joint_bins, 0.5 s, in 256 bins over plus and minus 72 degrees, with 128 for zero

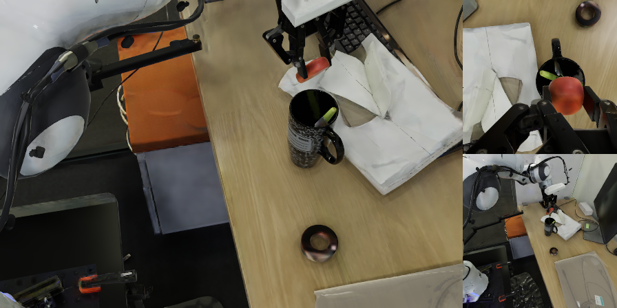R joints 2 19 36 -100 -34 111 -56, 571 286 261, 21 -29 -93, -95 -29 -12, 41. Camera 318 -324 1011, 10 53 -84, 98 -19 0

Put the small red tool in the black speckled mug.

129 128 127 127 122 129 126 4
